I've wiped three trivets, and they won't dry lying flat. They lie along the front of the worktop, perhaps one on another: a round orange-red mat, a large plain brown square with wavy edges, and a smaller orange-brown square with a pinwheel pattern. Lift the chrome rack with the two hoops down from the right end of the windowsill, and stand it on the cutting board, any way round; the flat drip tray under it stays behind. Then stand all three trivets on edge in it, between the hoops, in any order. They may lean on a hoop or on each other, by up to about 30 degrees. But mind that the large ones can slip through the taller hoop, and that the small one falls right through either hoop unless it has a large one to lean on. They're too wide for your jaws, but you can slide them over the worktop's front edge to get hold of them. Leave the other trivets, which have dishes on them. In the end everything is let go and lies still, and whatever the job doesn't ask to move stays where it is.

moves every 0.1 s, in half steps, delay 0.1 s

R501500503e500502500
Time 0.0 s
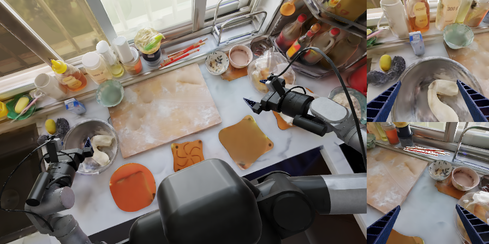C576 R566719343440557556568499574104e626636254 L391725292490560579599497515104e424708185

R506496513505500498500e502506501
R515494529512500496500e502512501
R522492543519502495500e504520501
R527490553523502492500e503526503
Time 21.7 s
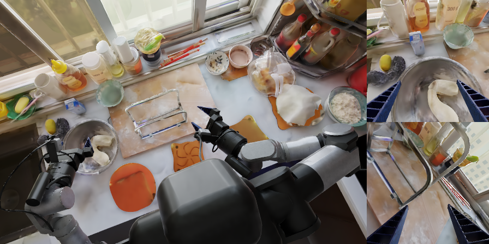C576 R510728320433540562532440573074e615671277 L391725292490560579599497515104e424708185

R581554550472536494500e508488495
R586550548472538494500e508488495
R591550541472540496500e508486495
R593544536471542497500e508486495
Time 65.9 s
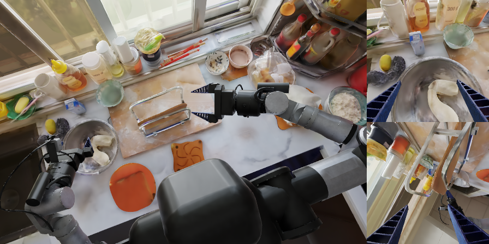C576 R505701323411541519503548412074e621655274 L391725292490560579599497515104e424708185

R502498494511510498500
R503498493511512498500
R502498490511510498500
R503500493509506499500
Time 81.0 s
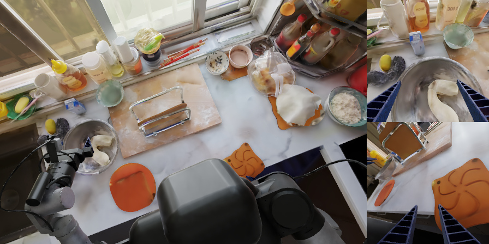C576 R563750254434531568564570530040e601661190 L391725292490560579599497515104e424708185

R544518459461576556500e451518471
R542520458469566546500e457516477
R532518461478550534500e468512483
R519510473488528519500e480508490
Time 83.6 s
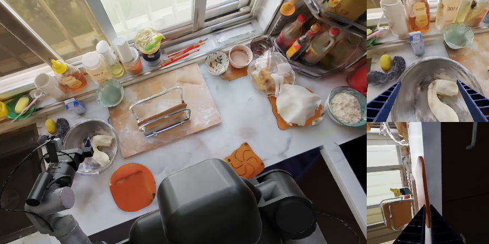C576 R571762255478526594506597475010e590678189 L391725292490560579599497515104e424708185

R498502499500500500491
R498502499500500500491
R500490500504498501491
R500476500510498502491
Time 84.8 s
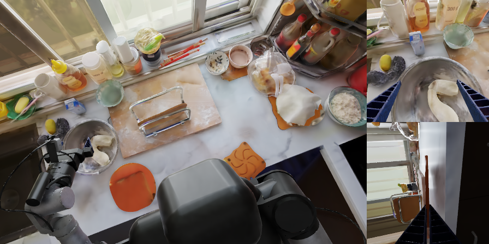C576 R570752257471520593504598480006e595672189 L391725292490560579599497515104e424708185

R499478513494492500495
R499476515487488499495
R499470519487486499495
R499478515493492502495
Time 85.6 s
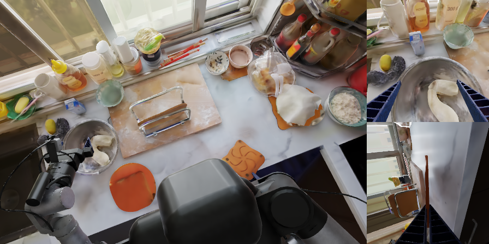C576 R570745262457536583509593464006e608655196 L391725292490560579599497515104e424708185

R499478515493492502495
R498476516487488501495
R498472521485486499495
R497480514494492500495
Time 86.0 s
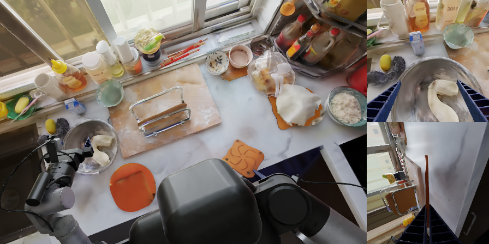C576 R570742264451544575513589456006e615646202 L391725292490560579599497515104e424708185

R497480514493490502495
R496476516487486501495
R496472522487486501495
R497482514491492501495
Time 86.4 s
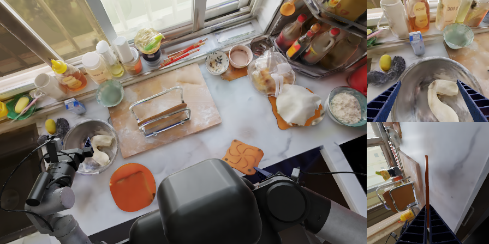C576 R570738267445550567517585450006e619638210 L391725292490560579599497515104e424708185

R498490506
R497494501
R497496503
R499496504
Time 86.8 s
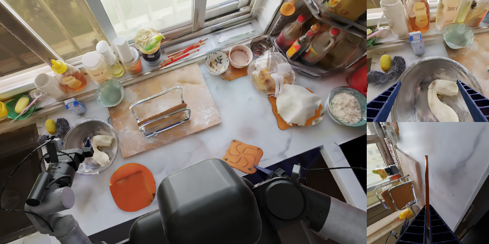C576 R569737268443552564518583447006e621635214 L391725292490560579599497515104e424708185

R499496504
R499496504
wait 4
R502500505e500502500
R507504522500506500495e502504501
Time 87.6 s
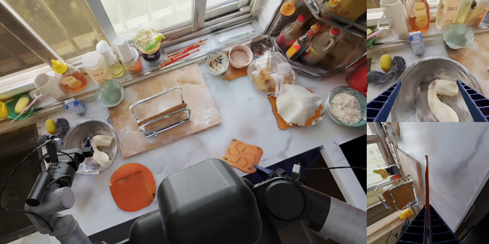C576 R569736268443552564517584448006e621635215 L391725292490560579599497515104e424708185

R515506544500512500495e504510501
R521504564498516499495e503512503
R525502580497520501495e505514504
R524498593496524505495e506520507
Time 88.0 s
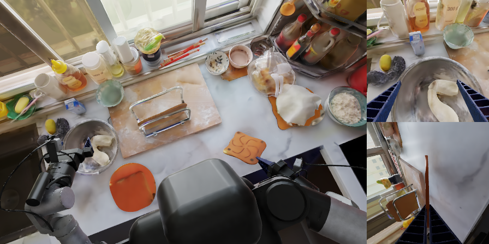C576 R573737279450553569512583445006e621637215 L391725292490560579599497515104e424708185

R523494603495528509495e507522509
R519486606493530512495e508524512
R513480606491528518495e508526512
R502472601490528522495e508526512
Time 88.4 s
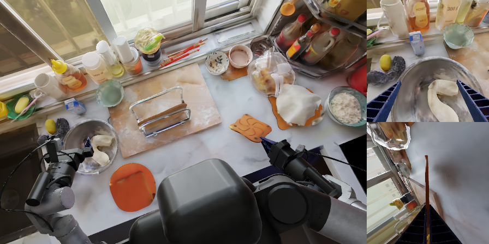C576 R579736302462554575489578438006e623641218 L391725292490560579599497515104e424708185

R491464595488526525495e508526514
R474456584486522531495e508526514
R463450574485520535495e505526515
R447444559482514536495e505524515
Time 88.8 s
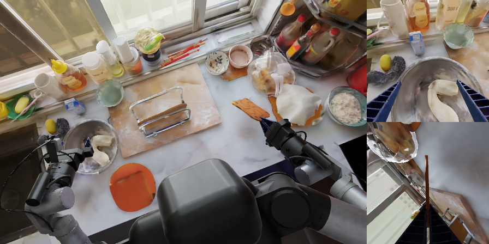C576 R576729318465555575464566434006e624646220 L391725292490560579599497515104e424708185

R436440544479508537495e505524515
R430432533482502536495e505518519
R421432515480496535495e505518519
R418430501481494533495e502520516
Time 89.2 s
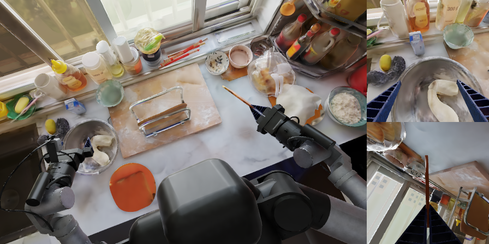C576 R562717326453556568444541428006e625651223 L391725292490560579599497515104e424708185

R418430490482490530495e503518514
R424434480483488528495e503516514
R435440475484488524495e502514511
R444448472487486518495e501512509
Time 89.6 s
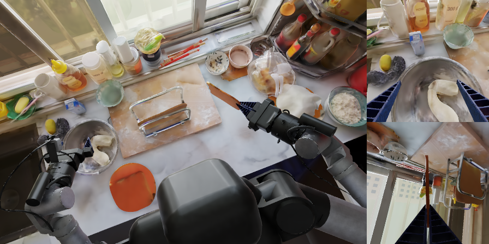C576 R546703323437553556443517420006e626654226 L391725292490560579599497515104e424708185

R456456475489488513495e501510509
R469468480493492508495e500508504
R482482487498494506495e499504502
R493494495e500502500
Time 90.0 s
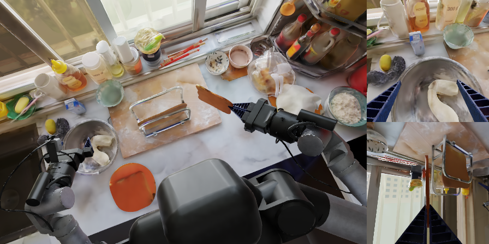C576 R537695317427550547449506414006e626656228 L391725292490560579599497515104e424708185

hold
hold
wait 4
R500504511499492497495
R498508521499484497495
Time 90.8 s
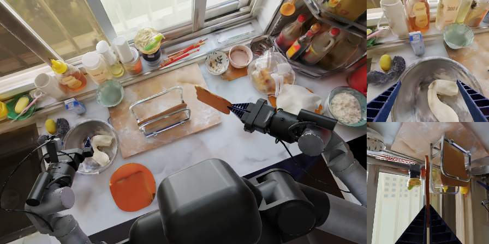C576 R537695318427551546450505414006e626656229 L391725292490560579599497515104e424708185

R497508529501480498495
R497506525501482498495
R499506525501484498495
R498508527499480497495
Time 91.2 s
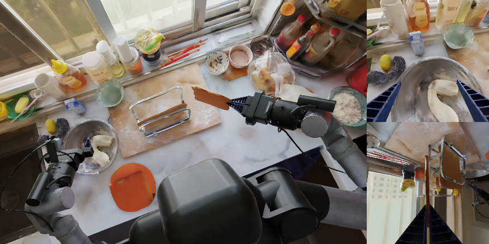C576 R536697322422552535462506408006e627660240 L391725292490560579599497515104e424708185

R499508530499480497495
R501506524501484498495
R500506522501484498495
R499508525499480497495
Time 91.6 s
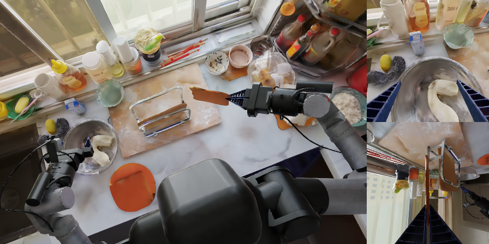C576 R536699327419554522478507403006e626661254 L391725292490560579599497515104e424708185

R499508530499478497495
R501504524501486498495
R501504524501486496495
R500506523500480496495
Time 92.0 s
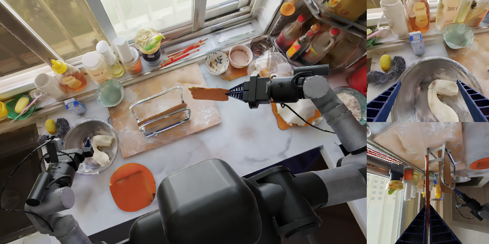C576 R536700332418555513490507401006e624661264 L391725292490560579599497515104e424708185

R501506530500478496495
R500504522499486497495
R500502522500486496495
R502506522500478494495
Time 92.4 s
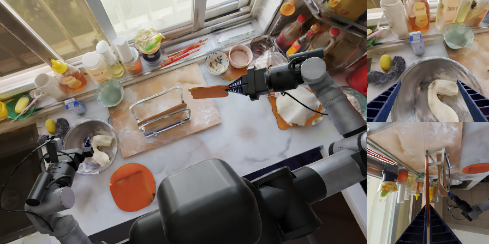C576 R536702336419558501504507400006e619661276 L391725292490560579599497515104e424708185

R501504530502478494495
R498502521501488498495
R498502521501486498495
R501506524500478494495
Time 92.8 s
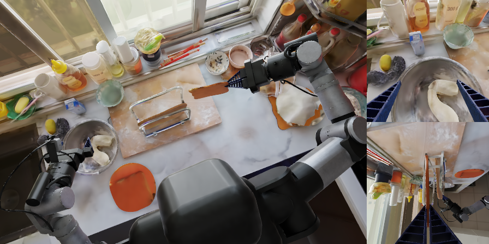C576 R537704340422561489520507402006e610662288 L391725292490560579599497515104e424708185

R499502532500478494495
R498498521501488496495
R490500515499488497495
R484506515499482497495
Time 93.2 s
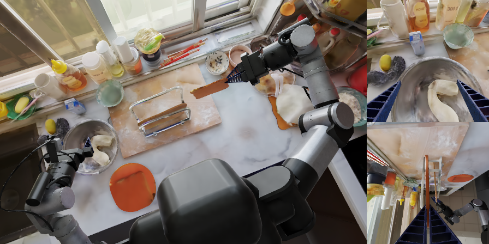C576 R536704344426564480531507405006e600663297 L391725292490560579599497515104e424708185

R479502516498484499495
R481502505497492501495
R476502495498500506495
R475504488497500507495e511502494
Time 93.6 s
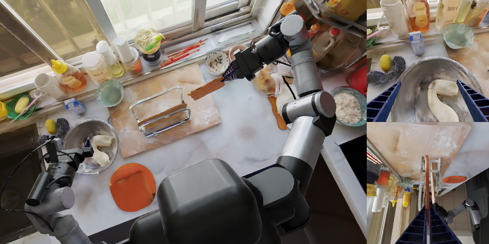C576 R532705346428564473539506408006e590662304 L391725292490560579599497515104e424708185

R475504486498498506495e508498495
R477510487497500503495
R473506487498500506495
R480504490498498506495
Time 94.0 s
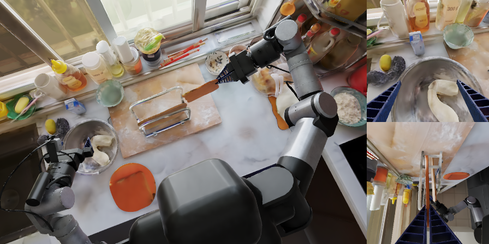C576 R527706344425560472539505408006e591664303 L391725292490560579599497515104e424708185

R480502490498498506495
R476504489498500506495
R473506487498500506495
R473506487497500507495
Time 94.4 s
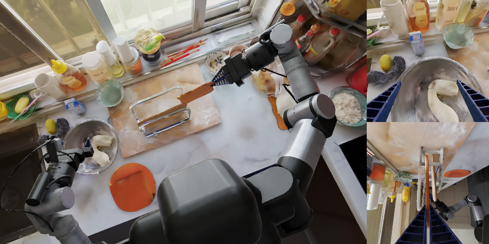C576 R522708342424557471539506408006e591666302 L391725292490560579599497515104e424708185

R475506488497500507495
R475506488496498505495e498502499
R478504490498498506495e499498502
R482506491499500504495
